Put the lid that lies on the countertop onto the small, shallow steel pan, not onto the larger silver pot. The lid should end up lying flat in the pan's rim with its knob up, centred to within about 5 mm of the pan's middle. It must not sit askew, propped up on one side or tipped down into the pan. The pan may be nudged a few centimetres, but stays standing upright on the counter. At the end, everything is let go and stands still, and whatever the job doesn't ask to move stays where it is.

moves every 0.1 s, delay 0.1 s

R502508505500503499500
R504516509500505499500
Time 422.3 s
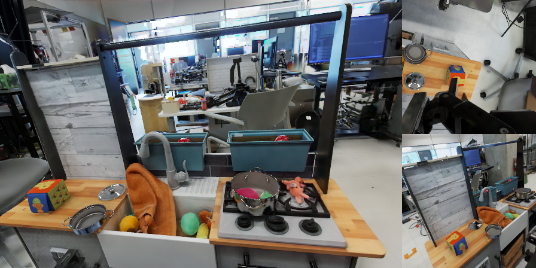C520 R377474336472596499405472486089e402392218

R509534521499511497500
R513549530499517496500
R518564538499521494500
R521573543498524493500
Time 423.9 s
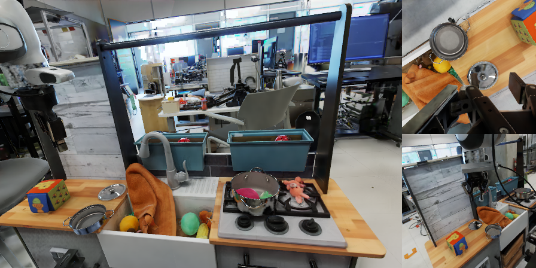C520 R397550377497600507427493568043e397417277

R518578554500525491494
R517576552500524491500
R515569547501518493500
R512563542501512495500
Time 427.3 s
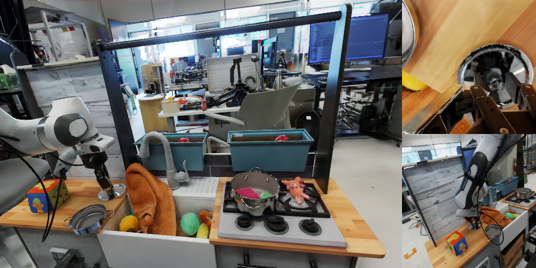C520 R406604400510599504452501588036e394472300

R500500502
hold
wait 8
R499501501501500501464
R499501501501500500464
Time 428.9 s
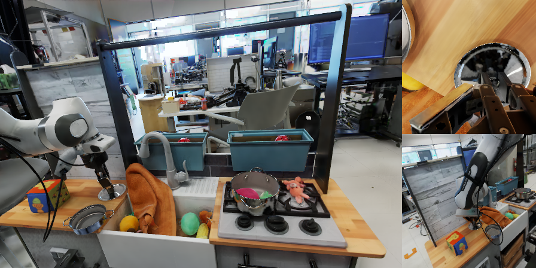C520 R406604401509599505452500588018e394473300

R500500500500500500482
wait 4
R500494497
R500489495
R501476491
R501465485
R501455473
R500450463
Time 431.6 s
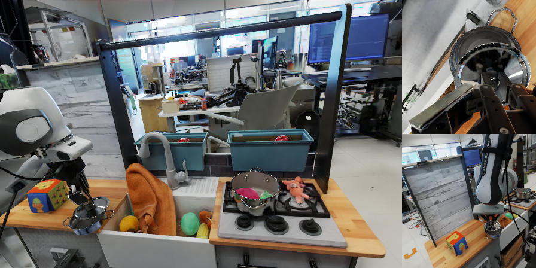C520 R408592366509599505453500588018e391439292

R500492494
R502495497
R502499498
R503501500
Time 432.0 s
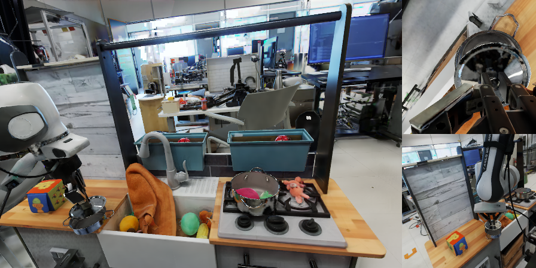C520 R408589364508600505452500588018e391436290

R502503501
R501503502
R500503502
R500503502
R500503502
R501503502
R501503502
R501503502
R500502502
R500502503
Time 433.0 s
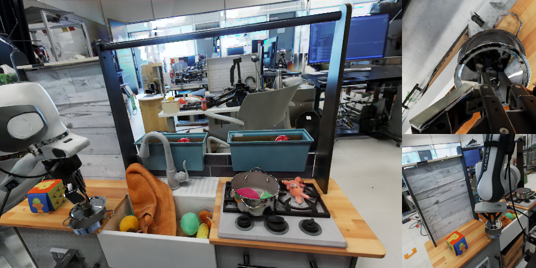C520 R408590364509600504452500588018e391436290

R500501503
R500501503
R497504500
R494508498
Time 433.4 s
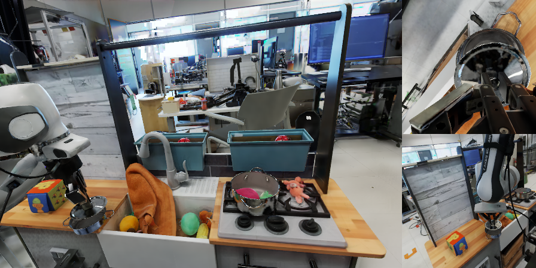C520 R408590365509599505452500588018e391437291

R493511497
R492514497
R494514499
R495513500
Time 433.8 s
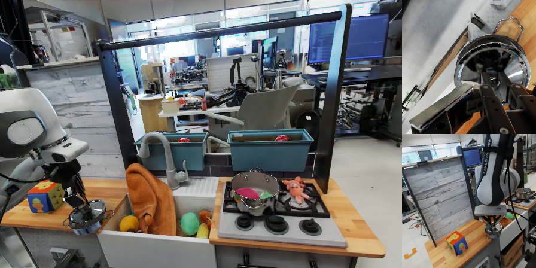C520 R407593364509599504451501587018e390439291

R497510501
R497508501
R497504501
R497502501
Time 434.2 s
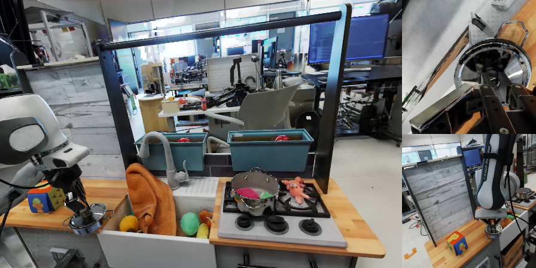C520 R407596363510599504451501587018e389441293

R496500500
R496500500
R496500500
R496500500
R496500500
R497500499
hold
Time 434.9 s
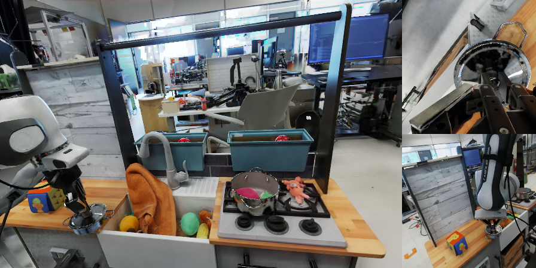C520 R406596364510599505451501587018e389442293

hold
hold
hold
hold
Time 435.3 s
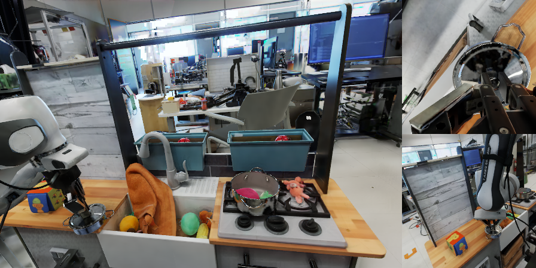C520 R406597364509599505452500588018e389442293

hold
hold
hold
hold
R500499499500500500516
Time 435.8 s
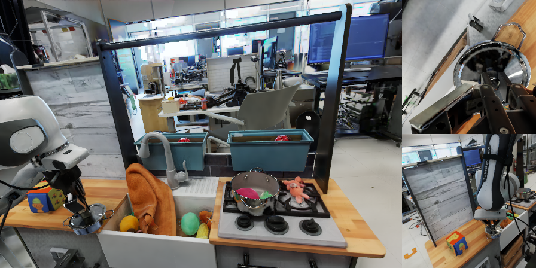C520 R406597364509600505452500588018e390442293

R501499499500500500516
R501499499500500500516
R500499499500500500508
hold
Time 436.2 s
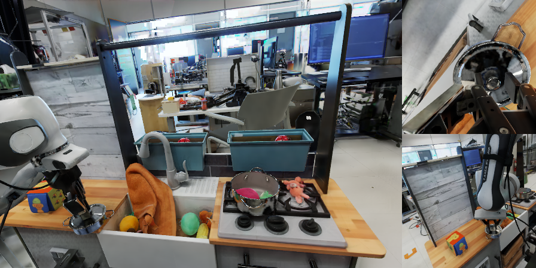C520 R406597364509599505452500588034e390442293

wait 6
R500491499
R499483499
R497468498500500500527
R496456496500500499527
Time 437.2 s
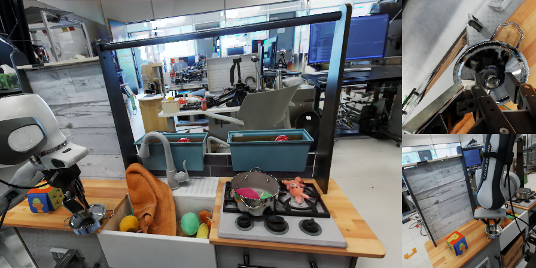C520 R406595364509599506453499588036e390440292

R496449494499499499540
R496446491498499499538
R497452489497500499532
R499459489496500498523
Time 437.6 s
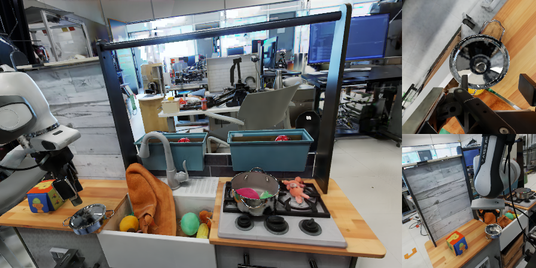C520 R404582365508599508452497588070e389431287

R501470489496500498513
R501479490497500498500
R502489492497500498500
R503495493497500498500
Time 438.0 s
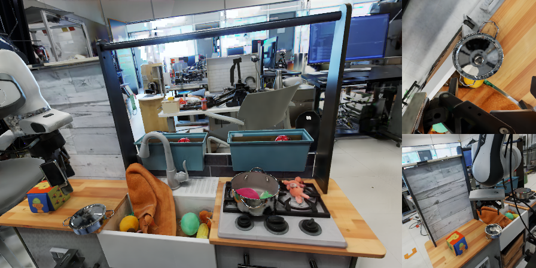C520 R403572364507599508452497588089e389424282

R503498495497501498500
R503499496497501498500
R503499497497500498500
R503498497497500498500
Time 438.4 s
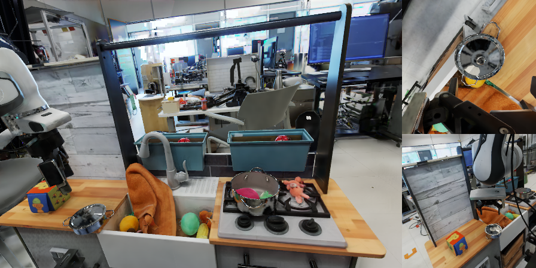C520 R403572363508599507452497588089e389423281

R502498499
R501498501
R500499502
R500500503
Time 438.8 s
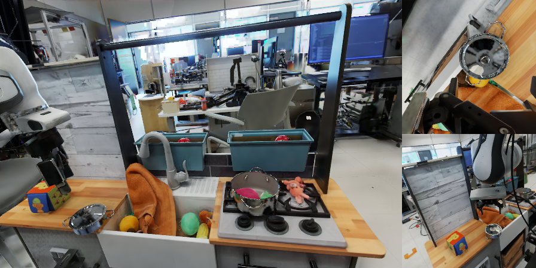C520 R404571362509599505452500588089e388422281

R500501502
R500501502
hold
hold
R500502501
R500502500
R500502500
R500502500
R500502500
R500502500
R500502501
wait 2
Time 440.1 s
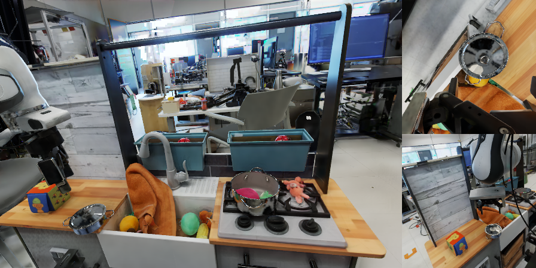C520 R403571362509599505452500588089e388423281

hold
hold
hold
hold
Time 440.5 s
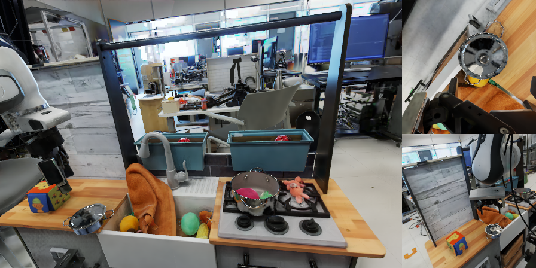C520 R403571362509599505452500588089e388423281

done
